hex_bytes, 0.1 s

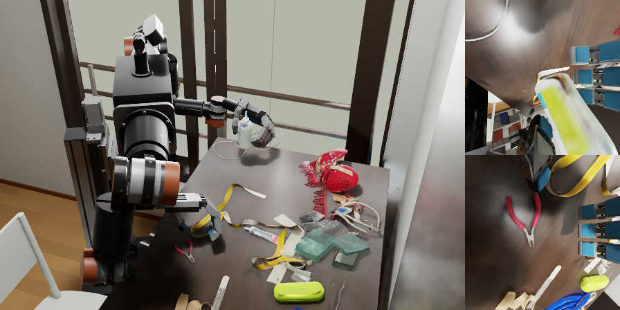R -137 1259 1376, 4 95 -30, -92 15 35, 69, tips -99 -55 142, -119 -139 145, -91 -156 141, -65 -174 139. L 47 1152 1823, -47 57 -68, 88 33 -33, 47, tips -101 58 140, -107 128 140, -77 139 137, -41 137 124. Camera 1316, 0 56 83, 100 0 0

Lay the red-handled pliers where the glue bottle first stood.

84986E8188677C66897E6800800800800800800800800800800800800800800800800800800B09800800800800800800800800800800800800
